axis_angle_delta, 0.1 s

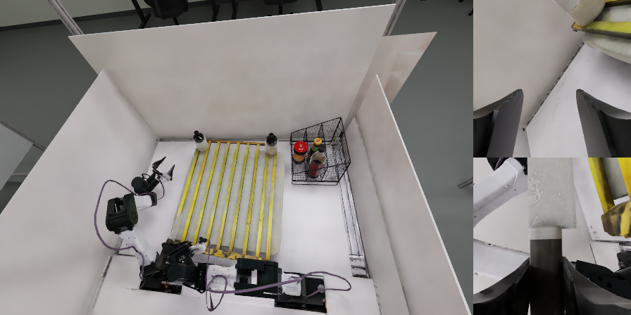R 94 235 172, 71 65 -28, -30 -8 -95, 32. L 512 361 134, 82 -56 6, -33 -57 -75, 60. Camera -12 -196 1064, 51 17 -84, 9 -99 -14

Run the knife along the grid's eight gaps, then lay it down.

right position: 0.7 -4.4 -1.2; rotation: -0.88 -0.16 0.44 10.3; gripper: 0.0
left position: 0.0 0.0 0.0; rotation: -0.88 0.45 0.17 0.1; gripper: 6.0
